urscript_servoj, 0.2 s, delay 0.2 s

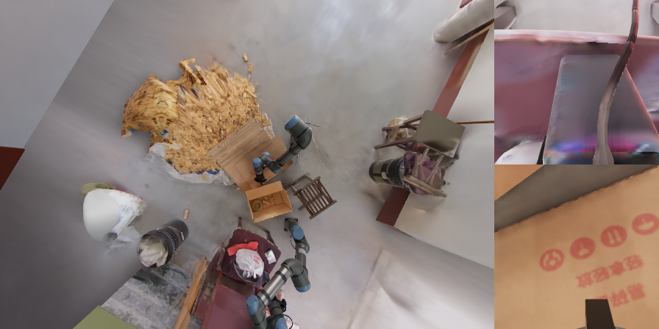R joints -40 -110 -108 -27 128 147, 381 30 196, -26 65 -71, -96 -11 25, 0. L joints 118 -66 30 -240 98 53, 323 756 530, 16 -7 -98, 44 90 0, 47. Camera 536 -86 1701, 0 -4 -100, -100 -8 0
servoj([-0.7012, -1.9114, -1.8928, -0.4717, 2.2387, 2.5634]) # right
rq_move(255) # right
servoj([2.0653, -1.1532, 0.5255, -4.1842, 1.7079, 0.9264]) # left
rq_move(117) # left

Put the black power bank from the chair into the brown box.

rq_move(253) # right
servoj([2.0653, -1.1220, 0.4440, -4.1337, 1.7080, 0.9264]) # left
rq_move(235) # left
